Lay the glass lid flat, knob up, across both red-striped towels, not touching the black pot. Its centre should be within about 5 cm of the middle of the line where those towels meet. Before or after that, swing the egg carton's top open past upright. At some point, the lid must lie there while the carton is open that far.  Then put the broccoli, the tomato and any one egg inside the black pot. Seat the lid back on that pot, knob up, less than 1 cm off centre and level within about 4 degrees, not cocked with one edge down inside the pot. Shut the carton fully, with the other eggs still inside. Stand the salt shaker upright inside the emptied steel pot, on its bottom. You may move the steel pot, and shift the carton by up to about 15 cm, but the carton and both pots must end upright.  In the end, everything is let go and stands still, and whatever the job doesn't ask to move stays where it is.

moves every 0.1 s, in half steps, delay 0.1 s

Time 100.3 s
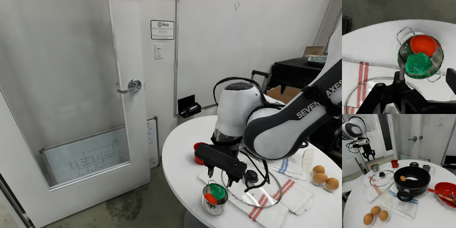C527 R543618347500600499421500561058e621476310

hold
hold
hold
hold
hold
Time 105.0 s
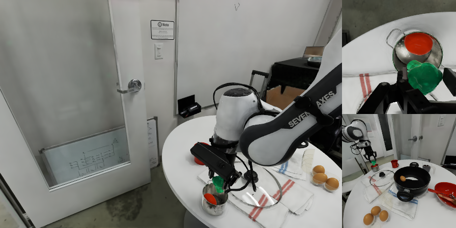C527 R543622349499600501439498579051e619479308

R512480496
R508482499
R504488499
R502496500
hold
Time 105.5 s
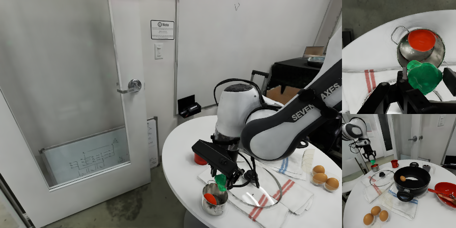C527 R544619348500600500439500579051e620476308

R500506502
R498506502
R496504503
R496504503
R496504503
R496504503
R496504503
R496504503
R508486515
R520468525
R553460557
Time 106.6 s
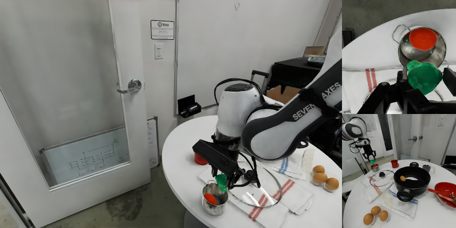C527 R545619350500600500438500579051e621475309

R587456583
R616462603
R629470613
R633478612
R630484607
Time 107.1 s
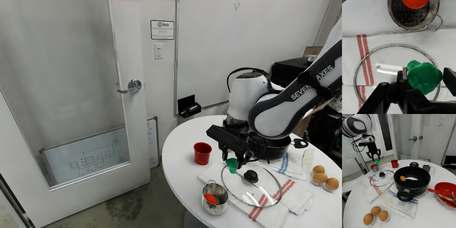C527 R566615373502600501438501579051e628470318

R626486601
R621486600
R620486602
R618486604
R616486605
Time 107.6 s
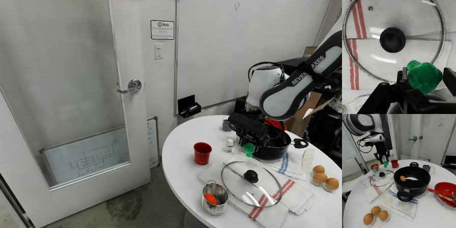C527 R591614395503600500438501579051e638467330

R616486607
R614488607
R613488609
R607490612
R606492616
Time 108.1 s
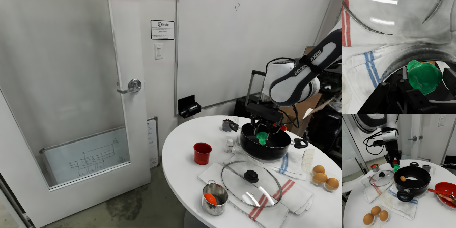C527 R613613414502600501438501579051e647468340

R604506616
R604522616
R590560604
R576594594
R544618566
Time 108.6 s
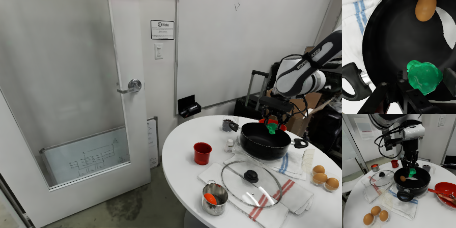C527 R635616434502600501438500579051e657474350

R517630546
R492616527497500507490
R481598521499500508490
R477574520501502508490
R481556521501504508490
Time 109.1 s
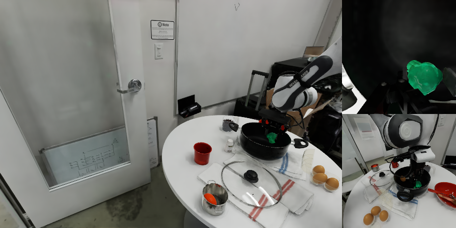C527 R640636438504600499437503578051e658490356

R483536521503504508490
R484520518503504510490
R486512514501504508490
R488506512501504508490
R489506510501504508514
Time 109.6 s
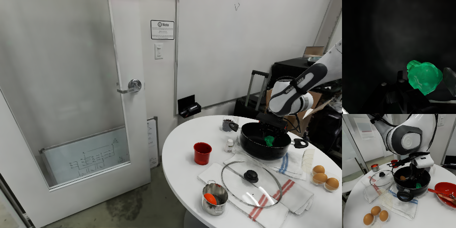C527 R639640439503600500437502577051e658495357

R491506507501504508507
R493506507501504508507
R495506505501502506500
R496504503
hold
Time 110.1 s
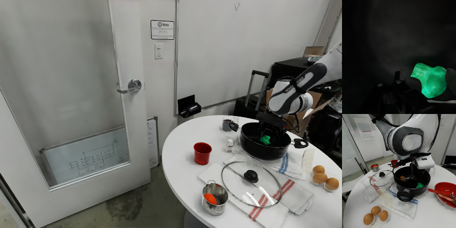C527 R638640440500600500438500579057e659496358

hold
hold
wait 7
R502472500
R502446500
R488408486500504498500
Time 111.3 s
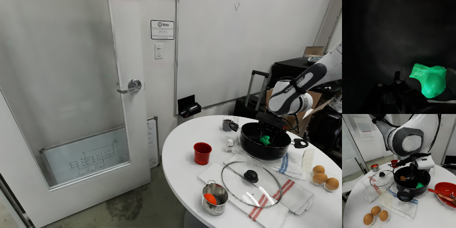C527 R637640441499600500438499579057e659494357

R477374467498506498500
R447380427495510497500
R423394388495516497500
R405428360493518495500
R400456349495516495500
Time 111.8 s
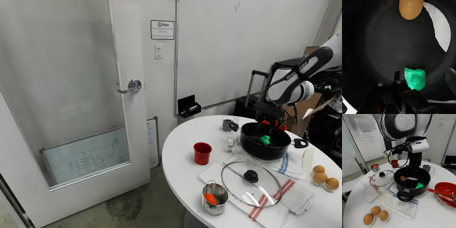C527 R621623431497600501442498581057e652481350

R402472352497516494500
R405480360499516494500
R409480370499518494495
R407478376499518496495
R406476378501516496495
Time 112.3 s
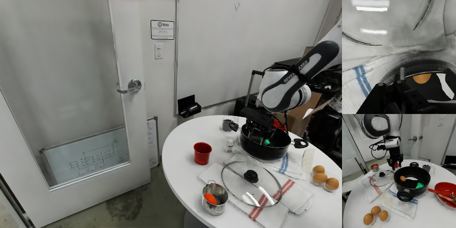C527 R597622405499600499448500585052e640474337

R404476380501516496500
R402478381501516496500
R400478383502516498500
R400480383502518498500
R401480385502518498500
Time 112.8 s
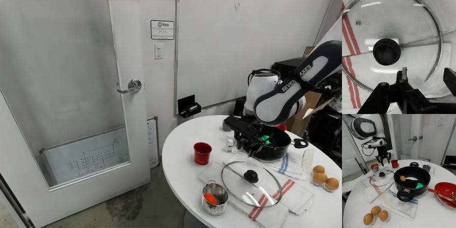C527 R576621384499600499453500588052e630473325

R399480389501518496500
R394482392501516496500
R392484392499516496494
R390488393499516496494
R398494406499516494495
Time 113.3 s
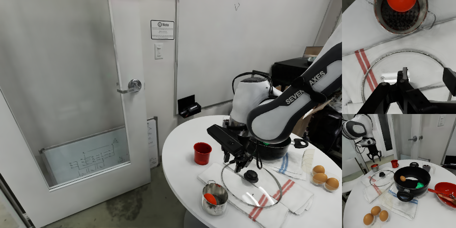C527 R554618360497600500460499592045e623473312

R407500416499514494500
R427504440501512494500
R445504457501512494500
R471504482501510494500
R488504498499508494500
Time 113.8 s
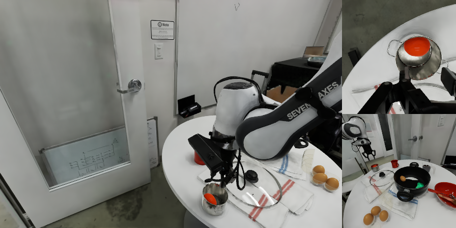C527 R539618346498600500464499593045e618477303

R499502508499506494500
R503500510499506494500
R505498505499506494500
R505498503499506494500
hold
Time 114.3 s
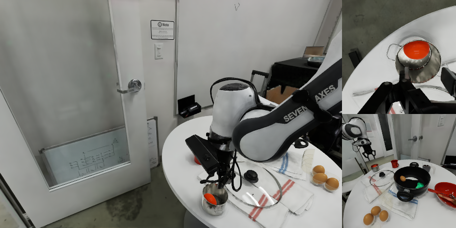C527 R539618347499600500466500594045e618479303

hold
hold
hold
hold
hold
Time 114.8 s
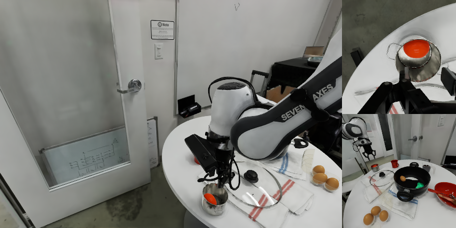C527 R539618347500600500467500594045e618479303

hold
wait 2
R504528501500496500500
R508558503500492500500
R511586505500490502500
R507602507501490504500
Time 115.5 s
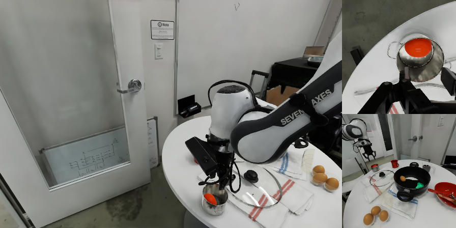C527 R541623347503600500466501594045e617483303

R497594507501492506500
R489580506499494506500
R482562505497496507500
R480550503497496508500
R480532503497496508500
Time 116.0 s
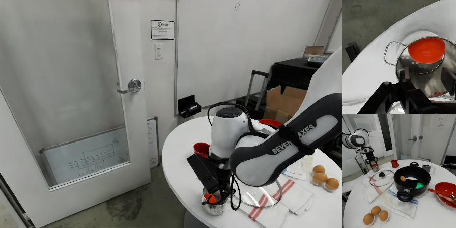C527 R543637347504600501464500593045e614492304

R482520503497498508500
R484510500497498508511
R484506500497498508511
R481508497497498508509
R477510495497498508500
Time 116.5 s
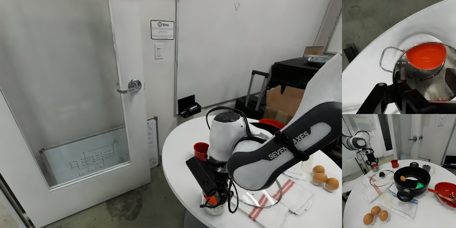C527 R542640347503600501464500593057e614496305

R483516496497498507500
R488522498
R492524499
R492526499
R492522499
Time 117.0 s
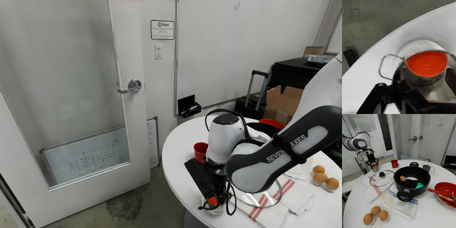C527 R541642347502600501464500593057e614498305

R492516499
R492510499
R492506499
R492504499
R494504501
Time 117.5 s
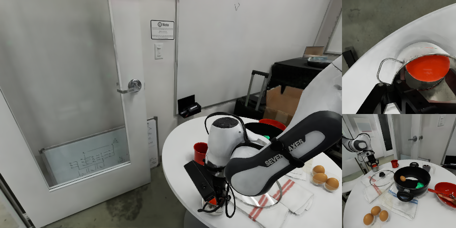C527 R540644347501600501463500593057e614500306

R498504500
hold
R502504498500500500460
R502504498500500500460
R502504498500500500460
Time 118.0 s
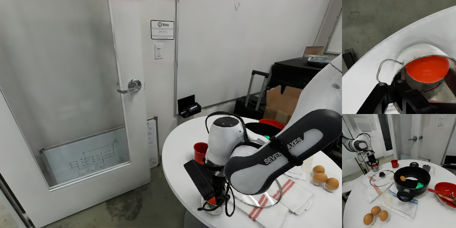C527 R539644347500600500463500593052e614500306

R504504497500500498460
R504504497500500498460
R504504497500500498460
R504504497
R504504497
R504504497
R504504497
R504492497
R506480497
R506468497
R508456497
R507444495
R509432495
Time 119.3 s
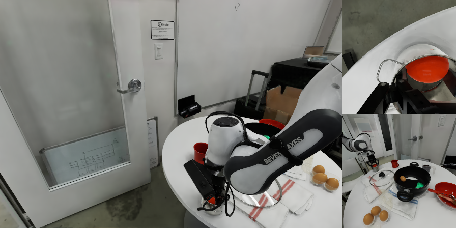C527 R539643347499600500463500593052e614498306

R510414497
R514402496
R516386498
R520374497
R522396497
